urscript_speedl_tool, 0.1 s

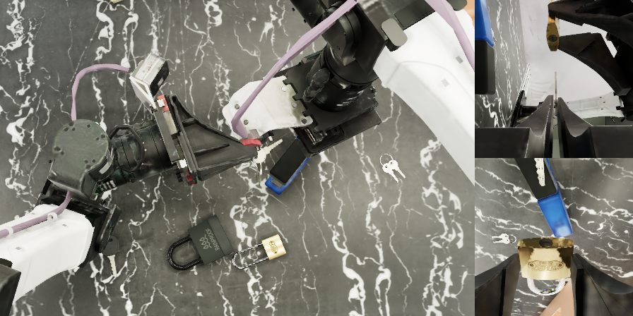R 113 611 205, -20 97 -14, -49 2 87, 47. L 13 615 164, 93 3 36, 2 -100 3, 1. Camera 750, 1 97 24, 100 -1 0

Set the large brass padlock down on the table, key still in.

speedl(in_tool([0.007, 0.001, 0.003, 0.00, 0.01, 0.04]), a=5) # right
rq_move(255) # right
speedl(in_tool([0.006, 0.000, 0.027, 0.00, 0.00, 0.00]), a=5) # left
rq_move(255) # left
